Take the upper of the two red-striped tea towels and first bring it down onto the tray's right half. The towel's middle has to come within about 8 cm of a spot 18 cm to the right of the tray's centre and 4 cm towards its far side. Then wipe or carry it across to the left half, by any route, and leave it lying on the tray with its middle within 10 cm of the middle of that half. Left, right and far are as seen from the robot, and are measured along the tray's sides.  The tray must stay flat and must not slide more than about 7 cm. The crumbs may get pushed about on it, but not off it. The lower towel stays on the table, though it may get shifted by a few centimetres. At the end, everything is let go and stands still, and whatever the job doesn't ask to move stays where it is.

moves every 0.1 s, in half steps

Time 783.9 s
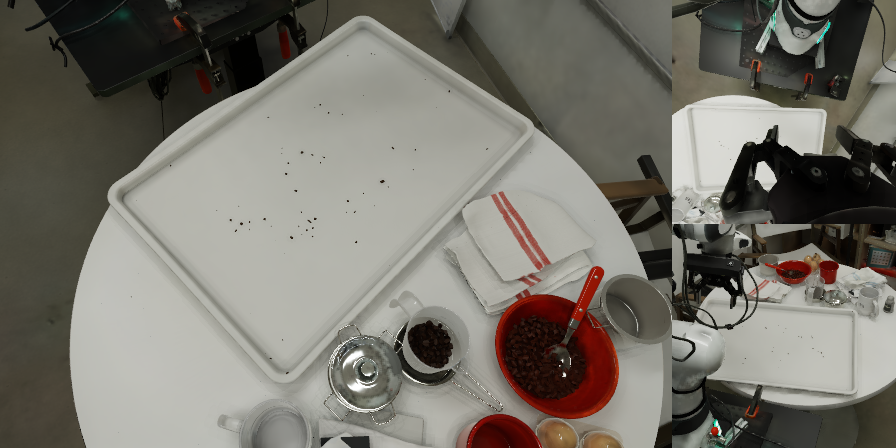C562 R477570422497598518565488575089e406475501

R520512480500510500500
R541522461497522500500
R558532443497532500500
R550528454500528500500
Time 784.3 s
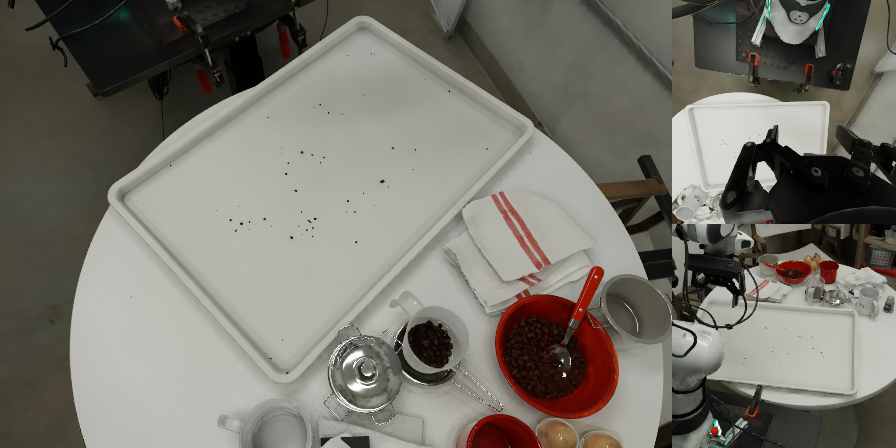C562 R481573417500599516571489569089e409472497

R555528450503530500500
R560530444500532500500
R568532433500538500500
R554526448500530500500
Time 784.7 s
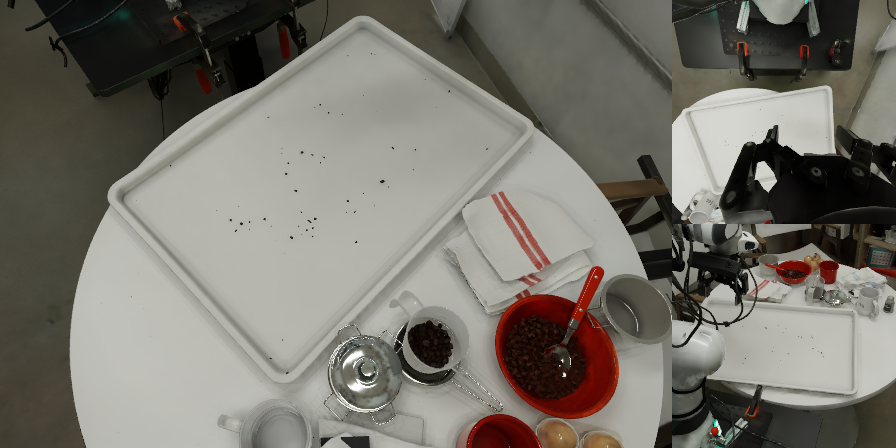C562 R488577411503599515579489560089e416468489

R554528446501530502500
R560530439500534500500
R568534433499538498500
R554526448500530500500
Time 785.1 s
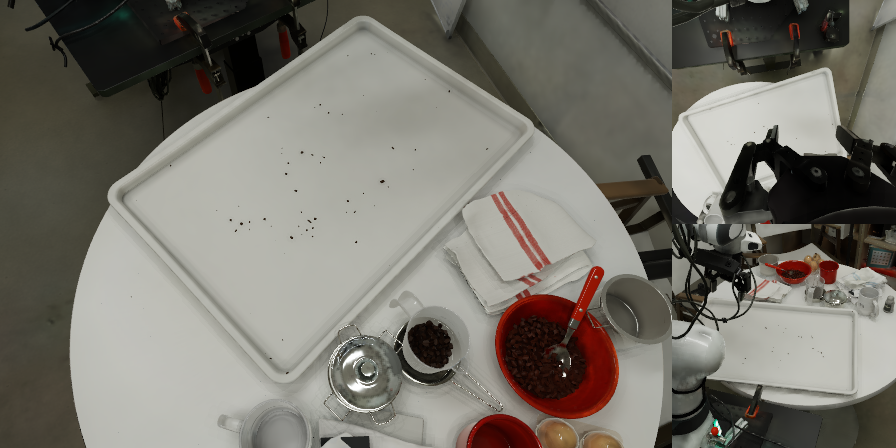C562 R497582403506599513588489547089e426464479

R554530446500530500500
R559532442500532500500
R568536433499538498500
R554530448502530499500
